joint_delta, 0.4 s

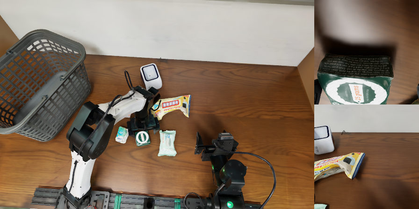R joints 0 13 6 -4 -8 1, 249 -223 177, 97 14 -20, 14 -99 -3, 98. L joints -32 124 88 -66 12 -46, 284 39 32, -28 -7 -96, 28 -96 -1, 90. Camera 1 -30 847, 48 2 -88, 7 -100 1

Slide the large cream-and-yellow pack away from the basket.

R533742666456440334500 L513406471498487548491
